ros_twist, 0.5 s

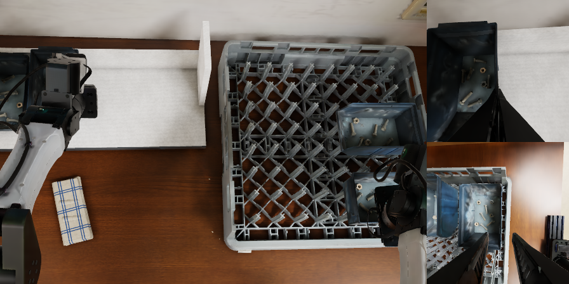R 248 -414 220, 6 -41 -91, -100 -1 -6, 40. L 561 214 92, 61 6 -79, 2 -100 -6, 2. Camera 150 9 953, 32 -11 -94, -4 -99 10

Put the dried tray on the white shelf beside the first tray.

right_twist: {linear: {x: -0.001, y: 0.000, z: 0.000}, angular: {x: 0.00, y: 0.00, z: 0.00}}
right_gripper: {position: 0.041}
left_twist: {linear: {x: 0.003, y: 0.000, z: 0.002}, angular: {x: 0.00, y: 0.00, z: 0.00}}
left_gripper: {position: 0.000}
